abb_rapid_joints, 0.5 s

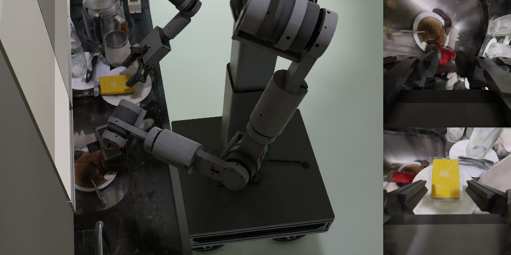R joints 117 -99 -142 -77 -21 78 69, 456 -79 226, 67 3 -74, 10 -99 5, 74. L joints 72 88 -72 -78 -36 62 -48, 541 195 223, 19 -54 -82, 25 -78 58, 32. Torso joints 235. Base. Camera 374 1047 1429, -7 -59 -81, -99 12 0
T_ROB_R: MoveAbsJ [116.6,-99.2,-142.0,-77.3,-21.5,78.5,68.8], vmax, fine, tool0;
T_ROB_R: g_MoveTo 74.0;
T_ROB_L: MoveAbsJ [72.2,88.1,-72.0,-78.3,-36.2,61.6,-48.2], vmax, fine, tool0;
T_ROB_L: g_MoveTo 32.2;
Set_torso [235.0];
Set_base [0.0,0.0,0.0];

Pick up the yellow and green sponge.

T_ROB_R: MoveAbsJ [117.7,-98.9,-143.9,-75.7,-20.4,77.8,70.9], vmax, fine, tool0;
T_ROB_R: g_MoveTo 73.4;
T_ROB_L: MoveAbsJ [72.4,87.4,-76.3,-68.8,-50.0,56.2,-36.4], vmax, fine, tool0;
T_ROB_L: g_MoveTo 40.4;
